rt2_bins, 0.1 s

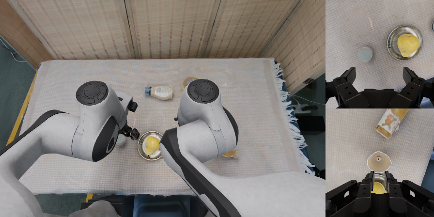R 328 -85 201, 0 0 -100, -97 -22 0, 20. L 316 155 201, 0 0 -100, -36 -93 0, 85. Camera 134 -5 879, 39 1 -92, 3 -100 0

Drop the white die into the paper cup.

1 128 128 128 128 128 128 195 128 128 128 128 128 128 0
